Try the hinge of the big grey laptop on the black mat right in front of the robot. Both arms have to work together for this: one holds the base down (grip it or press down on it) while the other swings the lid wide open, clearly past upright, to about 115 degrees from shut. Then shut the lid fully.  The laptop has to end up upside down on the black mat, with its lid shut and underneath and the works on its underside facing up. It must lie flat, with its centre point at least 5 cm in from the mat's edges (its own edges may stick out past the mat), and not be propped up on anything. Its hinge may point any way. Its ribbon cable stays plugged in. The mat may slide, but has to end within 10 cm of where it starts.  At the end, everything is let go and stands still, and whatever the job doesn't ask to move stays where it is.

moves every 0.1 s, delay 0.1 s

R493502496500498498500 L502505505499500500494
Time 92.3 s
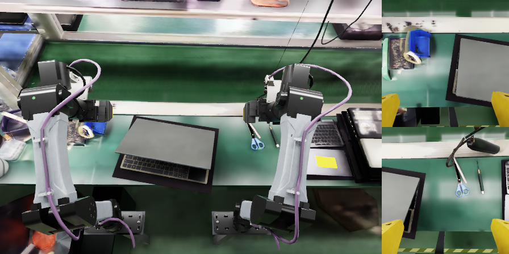C559 R560654355499589546600501499093 L424654355501588548600498502093

R486505493501495495500 L504509511498500500494
R467511483503488488489 L508524526494500499480
R452512474506483482489 L512536540491500499483
R445511470509481477487 L513545549490499499474
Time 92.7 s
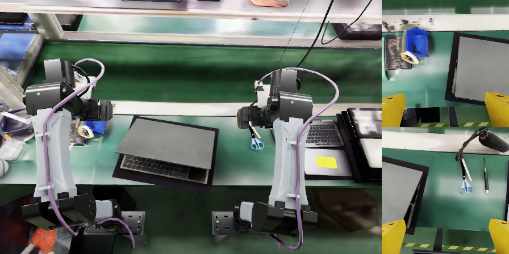C559 R548660350499590543599494515083 L426660360503591542600497499072

R449510472511484476492 L513546551491498499482
R454513478511487475488 L512545549493498499474
R455516482512489475492 L512545548493498499482
R456517484513491475488 L512546547493498500474
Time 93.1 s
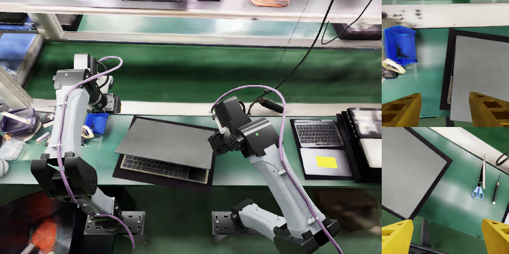C559 R525666338504586550584470545068 L431677373505596528600495499037

R455517486514491476492 L513546547494498500482
R455519488513491476488 L512544545495498500478
R456520488513490475491 L511544543495498499486
R455521490513488475488 L510547540494498499488
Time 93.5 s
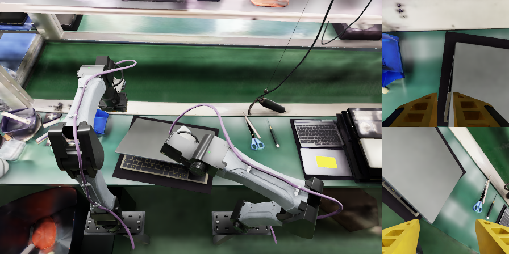C559 R503674330511580559564448558053 L434695385506599515600494499004

R453521491513485475492 L510552536493499499500
R450520497512483476500 L510547528494499499500
R444518502512481478500 L509540522495499499500
R447513508512482482500 L506525516
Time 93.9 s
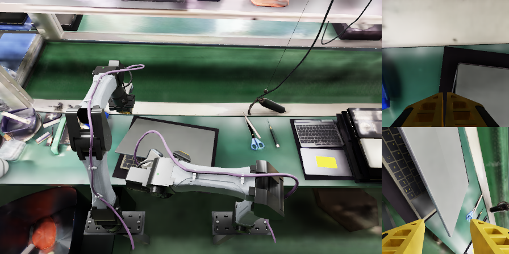C559 R486687325519572567535431564046 L436713393506600505600494500000

R454511511511483485500 L505515514499499499500
R468503512509486489500 L504506510
R477498511508489491500 L504503508
R486493508507493494500 L504502504
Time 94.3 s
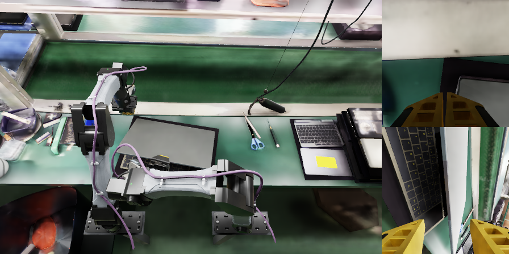C559 R474693326518566573517425564046 L436716396506600505600494500000

R492491506506495496500 L504502503
R496491505506497497500 L504502503
R497491504506497497500 L504502503
R498491504505498497500 L504502502
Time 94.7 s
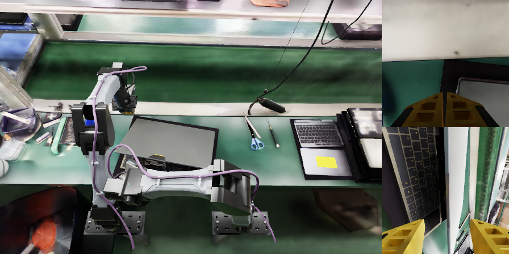C559 R473693327517565574515424564046 L436716397506600505600494500000

R498491503505498497500 L503501500
R499492503504499498500 L502500499
R501495502503499497500 L501500499
R503498501501500497500
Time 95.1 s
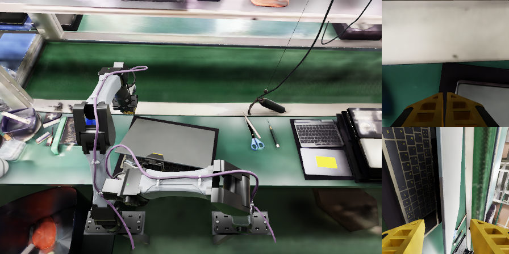C559 R471691328515562577514422561046 L437717397506600505600494501000

R503500500
R503500499
R503500499
R503500499
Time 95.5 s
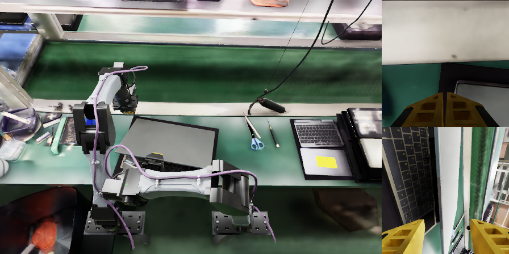C559 R472691328517561577512421560046 L437716397507600505600493501000

hold
hold
hold
hold
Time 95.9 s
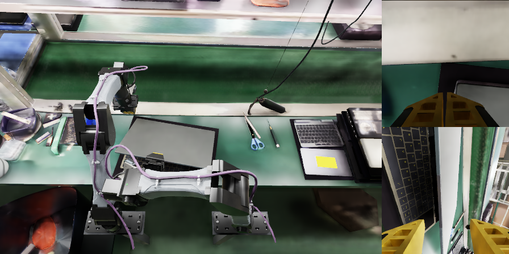C559 R472691328517561577512421560046 L437716397507600505600493501000

R501511508505500499492 L501510500
R501511508505500499492 L501510500
R501511507504500500495 L501510500
R499508506 L501509498
R498505505 L501508498
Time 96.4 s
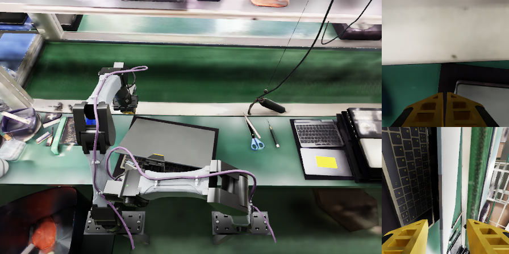C559 R473692329518559579510419558038 L437717397507600505600493501000

R499505505 L501508498
R499505504 L501508498
R499504503 L501507498
R499502503 L501505499
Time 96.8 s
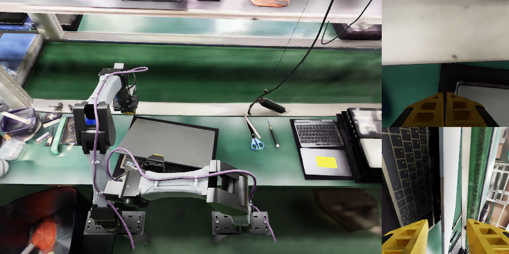C559 R472693329517559579510419558038 L437718397507600505600493501000

R500500502 L501503500
hold
hold
hold
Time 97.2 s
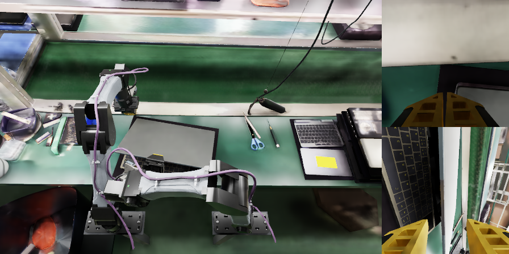C559 R472694329516558580511419557038 L437719397507600505600493501000

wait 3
R502502502503498500500 L500503499
R503504503506496501500 L501506499
R499507511510493504500 L501510500
R491504517513491509500 L502511501
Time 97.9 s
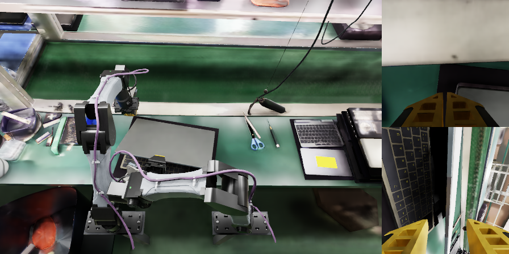C559 R475698330517555582505417555038 L437721396507600504600493501000

R486499523515490512500 L501512503
R483497526515490513500 L501512503
R487497524512492510500 L501511504
R491497522509495508500 L501510504
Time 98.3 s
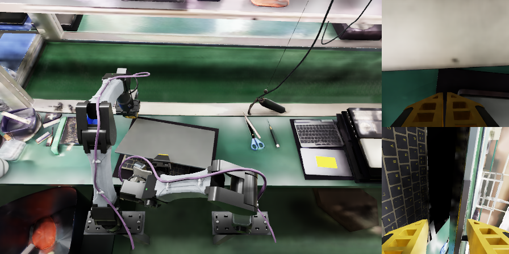C559 R476703337508546588503411546038 L438725396507600503600493501000

R492493516507497507492 L501511504
R493492511505498507492 L501513504
R492489506504498507465 L501515502
R492489504502498507469 L501518499
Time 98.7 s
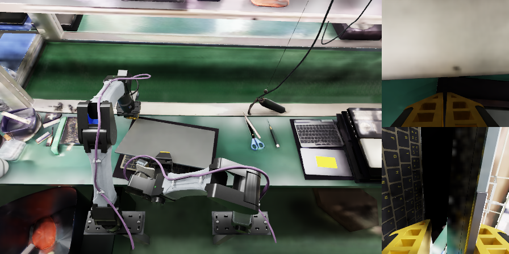C559 R476704341506542591503409542011 L438727397507600506600493501000

R493491502501499506489 L502519496
R493492501500498505494 L502520493
R493487496499498505494 L503518491496500500500
R500500500500500500494 L500500500500500500500
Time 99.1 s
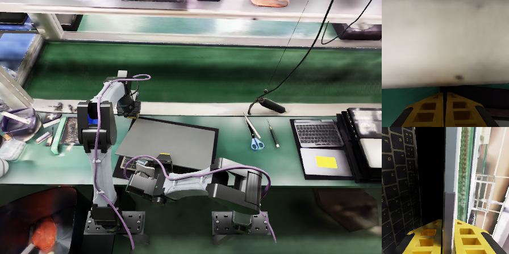C559 R476704341506541591505409541006 L437728399506599508600494501000

L500500500
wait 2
L501502498
L501504497
L501506497498500500500
L502507496
L502509495
L502511495497501500500
L502511495497501500500
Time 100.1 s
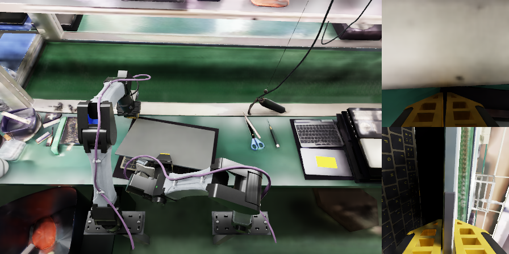C559 R476704341506541591505409541006 L437729399506599509600494501000

L502509495497501500500
L502508494497501500500
L502508494497501500500
L502508494497501500500
L501508494497501500500
L501508495497501500500
L501507495
L501507495
L501507495
L501507495
L502507495
L501508495
R500493495500499502494 L502509495
R500487489500498505494 L502511495
R500483481498497505494 L502511494
R502479474497497505494 L502511494497501500500
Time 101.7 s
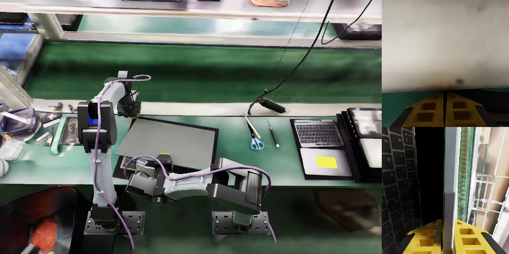C559 R476703341506541591506409541006 L437729399506599509600494501000

R502478466495495505494 L501511494497501500500
R502478462494494503495 L501511493497501500500
R501481459495494503495 L502511493496501500500
R500483458496494503495 L502512493496501500500
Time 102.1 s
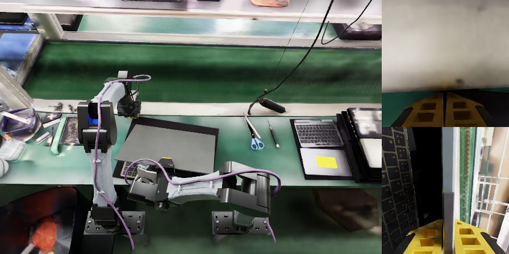C559 R478700333502545589507411545005 L437729399506599509600494501000

R500486459498494502495 L501511493496501500500
R500487462498494503495 L501511494497501500500
R499489467498494502495 L502511494497501500500
R499490472498494502495 L501511494497501500500
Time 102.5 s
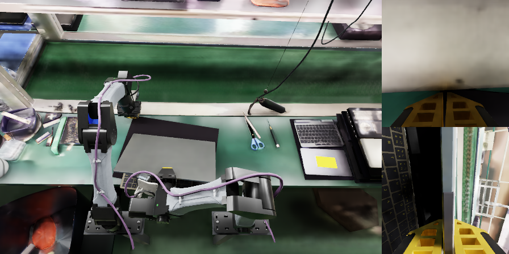C559 R479700324498545589505411545005 L438729399506599509600494501000

R498491480498495502495 L501511493497501500500
R498492486498496502495 L501511493496501500500
R498494492498496502495 L501494492495501500500
R497495495498496502495 L500477492495501500500
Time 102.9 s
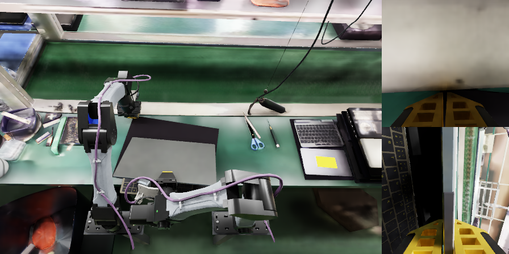C559 R479700322497545589505411545005 L438729399506599509600494501000

R497495495498496502495 L494472482496501497500
R497495494498497502495 L487468470497501494500
R497495494498497502495 L475460449500501487500
R497495494498497502495 L465451432502501480500
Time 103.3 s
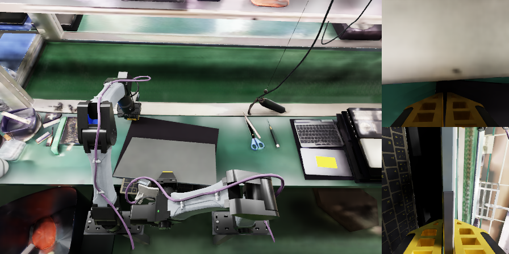C559 R479700322496545589505411545005 L437729391511599502599489500000

R497495494498497502495 L459444427506500474500
R497495494498497502495 L462441431511501469500
R497496495499497502495 L474444432514503467500
R497496495499498502495 L483448428514505466500
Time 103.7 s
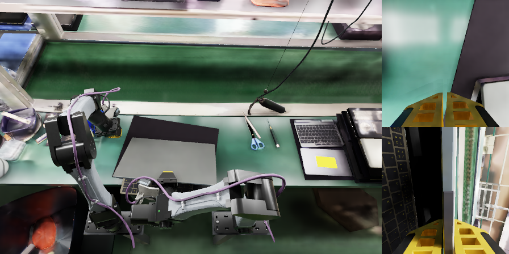C559 R479700321495546589504411546005 L423720365538592504592462507000

R496497496 L496457423514506469500
R496498496 L506463419513506471500
R496498496 L522474428513506477500
R496498496 L531482441513506482500
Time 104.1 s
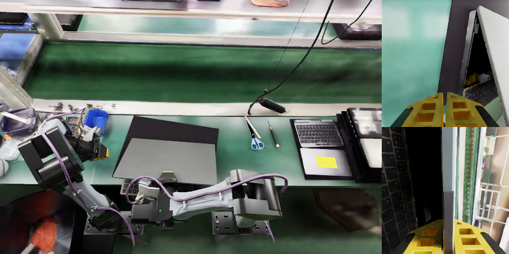C559 R479700321495546588504412547005 L422716338564576508576435506000

R496498496 L533489461512505489500
R496498496 L530492476511503494500
R496498497 L519492491511501498500
R496498497 L510492501511499502500
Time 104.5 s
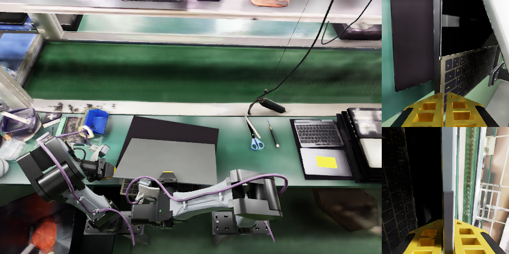C559 R479700321495547588504412547005 L435718325574567506567425502000

R496498497 L501490508511499503500
R496498497 L497489510510499504500
R496498497 L495488510509498503500
R496498497 L496487509508499503500
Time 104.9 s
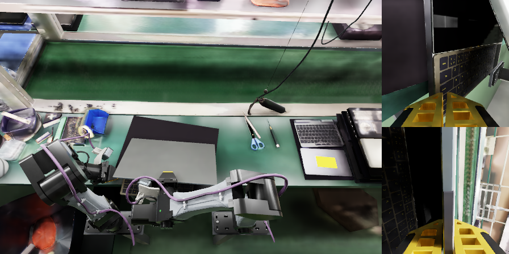C559 R479700321495547588504412547005 L436719325574567508567426499000

R496498497 L496487509508499503500
R496498497 L496487508508499503500
R496498497 L496488507507499503500
R496498497 L497490506505499502500
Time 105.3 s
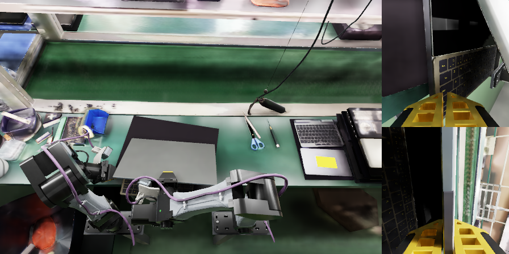C559 R479700321495547588504412547005 L435718326572568511569428496000

R496498497 L498493504
R496498497 L498495502
R496498497 L499496501
R496498497 L500497499
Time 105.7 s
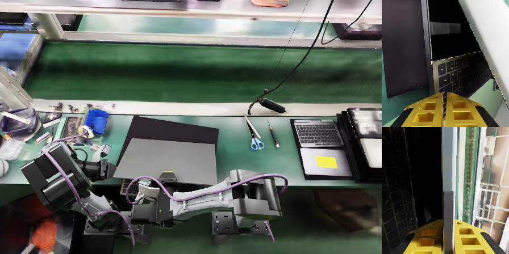C559 R479700321495547588504412547005 L435716327571569514570429494000

R496498497 L501498498
R496498497 L501499498
R496498497
R496498497
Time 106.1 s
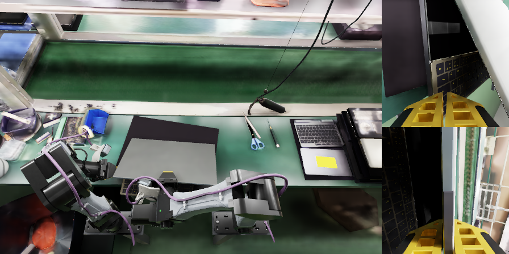C559 R479700321495547588504412547005 L435716327572568513569428495000

R496498497
R496498497
R496498497 L506508499500499500500
R496498497 L512515499500497500500
R496498497500499501514 L514522498
R496498497500499502507 L512526500
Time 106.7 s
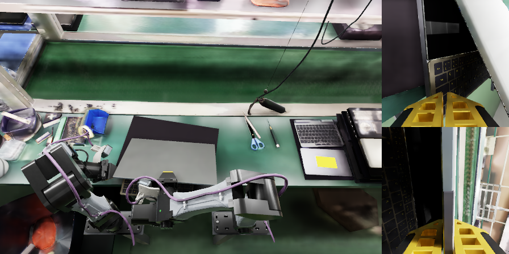C559 R479700321495547588504412547007 L438718325573567513568427496000

R499495497499498502506 L505526504502498501500
R505496506497500501500 L501525506502498501500
R506495509496501500500 L500521505
R507496512496501499500 L501516503
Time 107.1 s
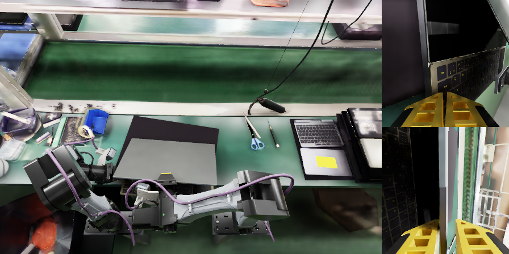C559 R478697318487550586502414550013 L439722326572568514569427496000

R507489520493502501500 L501512502
R507480527489502502500 L502510500
R508467539483501505508 L503510499
R509459549479500505508 L503510499
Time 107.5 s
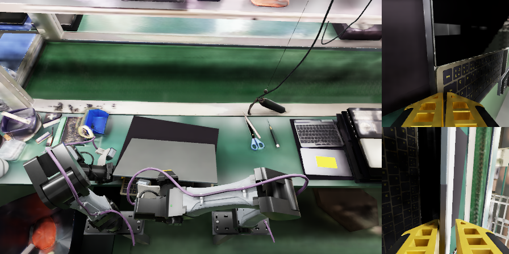C559 R478692321483562576503423563017 L439723327572568515569428495000

R510460555477499505507 L502508499
R510466555476497504500 L500507500
R509477554475494503506 L500507499
R508483554475494503500 L499507499
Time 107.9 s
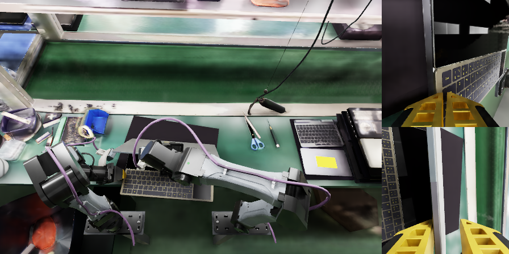C559 R480677338475577559510442581026 L440723327573566516567426497000

R506490556476494504506 L499507499500501503500
R506494557477494505500 L498507498500502503500
R506500559478495507505 L498507498500502503500
R506503562480495508500 L498507498500502504500
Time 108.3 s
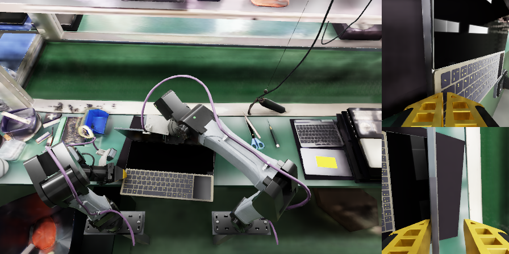C559 R481671355469587538509463592033 L440723327574566517567426498000

R506509563482496509506 L498507498500502504500
R506514563483497509500 L498507498500502504500
R505519560486497509505 L497507498500502504500
R505523557488498509500 L497507498500502504500
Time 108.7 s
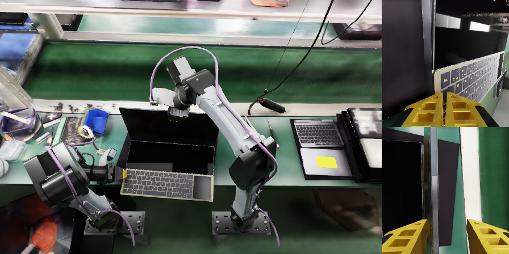C559 R483670374462589525509477597039 L440723327574565517567425498000

R504525548490498509500 L497507498500502504500
R504526541491499508500 L497507498500502504500
R503524531493500507500 L497507498500502504500
R503523524494500506500 L497507498500503504500
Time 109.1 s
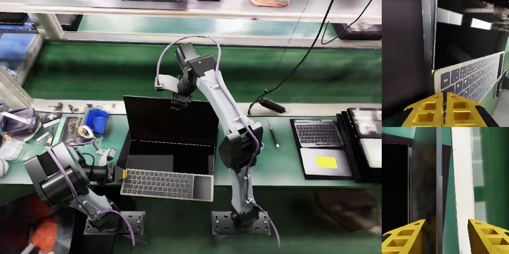C559 R483673385457588520507482598041 L440723327574565517567425498000

R502521518494501505500 L497507498500503504500
R502520516495501504500 L497507498500503504500
R502520516495502504500 L497507498500503504500
R502520516495502504500 L497507498500503504500
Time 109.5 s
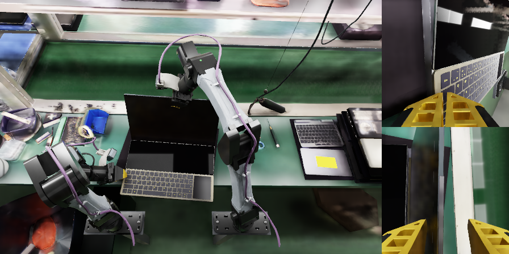C559 R483673385456588519506482598041 L440723327574565517567425498000

R502520516495503504500 L497507498500502504500
R502520516495503504500 L497507498500502504500
R502519515496503502500 L497507498500503504500
R502516512497502501500 L497507498500503504500
